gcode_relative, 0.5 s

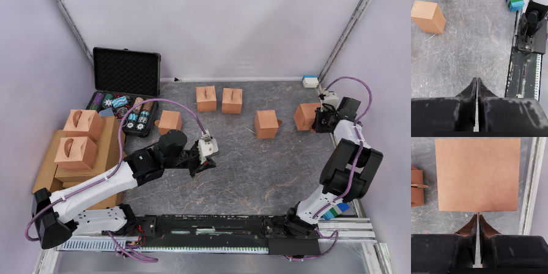R 404 -449 101, 68 7 -73, 10 -100 -1, 4. L 164 -13 239, 20 -87 -46, -97 -22 0, 0. Camera -139 -8 952, 50 3 -87, 2 -100 -2

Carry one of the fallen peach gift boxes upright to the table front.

T1 G91 G1 X-30.9 Y11.0 Z12.0 A-11.0 B1.7 C11.0 S0.0
